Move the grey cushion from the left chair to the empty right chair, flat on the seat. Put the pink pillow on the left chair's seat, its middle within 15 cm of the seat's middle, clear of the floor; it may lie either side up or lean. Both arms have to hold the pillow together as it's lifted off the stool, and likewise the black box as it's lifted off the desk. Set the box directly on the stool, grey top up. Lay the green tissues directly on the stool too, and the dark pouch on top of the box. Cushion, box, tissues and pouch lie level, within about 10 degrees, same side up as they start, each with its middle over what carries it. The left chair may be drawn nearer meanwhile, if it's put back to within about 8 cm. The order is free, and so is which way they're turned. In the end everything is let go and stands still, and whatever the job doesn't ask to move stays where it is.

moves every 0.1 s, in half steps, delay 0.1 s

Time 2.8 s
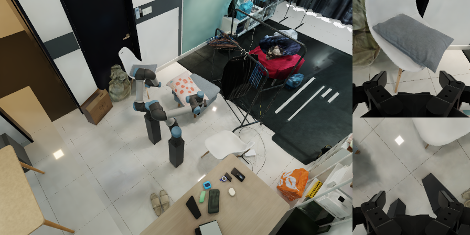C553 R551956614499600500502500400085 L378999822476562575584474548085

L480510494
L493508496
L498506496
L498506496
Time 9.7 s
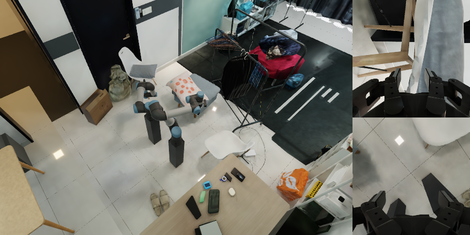C553 R551956614499600500502500400085 L359999867486521597497402520039

L500500500500500500460
L500500500500500500463
L500500500500500500476
L500502500498500499476
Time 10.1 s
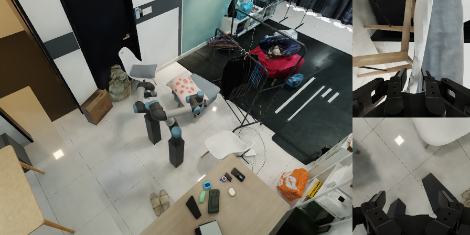C553 R551957614499600500502500400085 L359999867486521597497402520023

L500502500498500499476
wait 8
R493506507503496499500 L503500499
R486512515504490498500 L506500499
R481514519504488498500 L507500497
R480512520505486496500 L514498497
R480512520505486496500 L519498496
R482512522505486496500 L522498495
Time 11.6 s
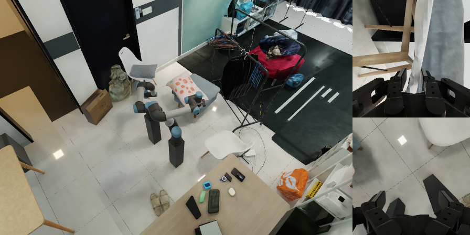C553 R548959617500600503509503400085 L360999866486521597497402521023

R484512518504488498500 L528496494500504500490
R485510516504490498500 L534496491
R485510516504490498500 L540496490
R486508515504490498500 L537496490
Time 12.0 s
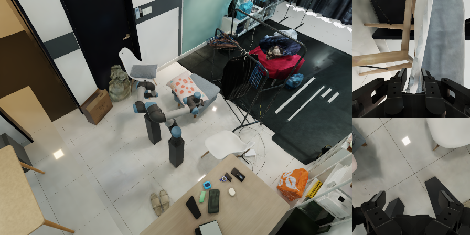C553 R545962620501600505517505402085 L364999865487521597497402521023

R485510516505490496500 L537496490
R485510516505490496500 L538496489500504500490
R484510518505490496500 L541496488
R488508516504490498500 L535496489
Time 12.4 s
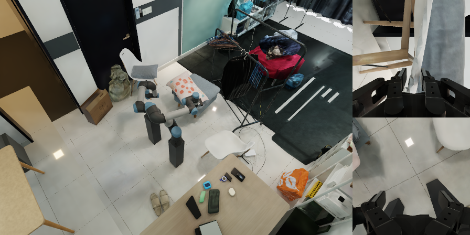C553 R542964623502600508523507403085 L369999862488521597498402521023

R488508516504490498500 L536496488501504498490
R486508515504490498500 L535496486
R484510518504490498500 L538496484
R485508516504490498500 L535496486500504500490
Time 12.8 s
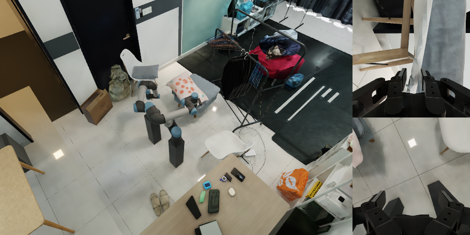C553 R540966625503599510528509405085 L373999860489521597498402521023

R487510518504490498500 L536496485
R486510515504490498500 L534496484
R485510516505490496500 L538496481500504500490
R486508515504490498500 L534496484
